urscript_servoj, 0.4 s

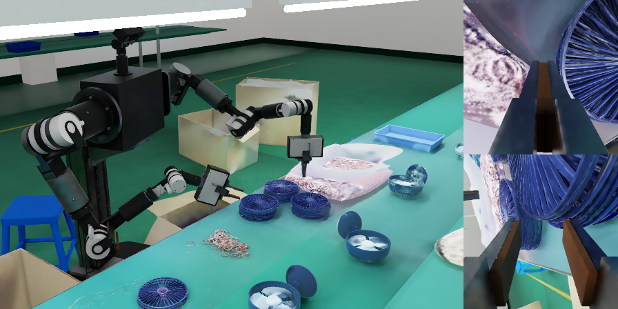R joints 112 -99 -123 -99 10 57 85, 456 45 73, 68 59 -43, -32 -28 -90, 25. L joints -149 -98 130 -56 -31 107 29, 670 260 103, 1 0 -100, -93 -38 -1, 0. Camera 1029 -1616 879, -32 88 -34, 94 34 0
servoj([1.9547, -1.7359, -2.1480, -1.7206, 0.1724, 1.0024, 1.4885]) # right
rq_move(168) # right
servoj([-2.6063, -1.7090, 2.2644, -0.9719, -0.5415, 1.8697, 0.5029]) # left
rq_move(255) # left

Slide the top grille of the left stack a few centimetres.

servoj([2.0078, -1.9714, -2.2285, -1.5100, -0.1472, 1.0102, 1.6902]) # right
rq_move(164) # right
servoj([-2.5616, -1.6972, 2.2756, -0.9725, -0.5266, 1.8282, 0.5147]) # left
